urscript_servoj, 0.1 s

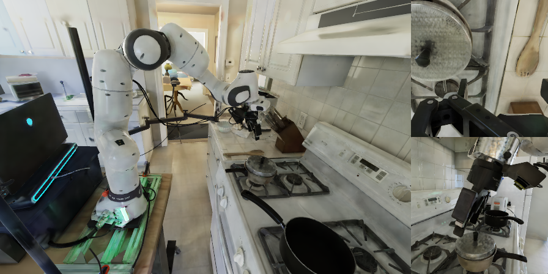R joints 39 9 -13 -118 -1 144 20, 590 282 206, 28 10 -95, -17 98 6, 86. Camera 306 -519 614, 2 88 -47, 100 -1 3
servoj([0.6802, 0.1596, -0.2333, -2.0528, -0.0153, 2.5188, 0.3558])
rq_move(1)

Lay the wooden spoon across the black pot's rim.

servoj([0.6861, 0.1756, -0.2359, -2.0383, -0.0521, 2.5167, 0.3832])
rq_move(0)
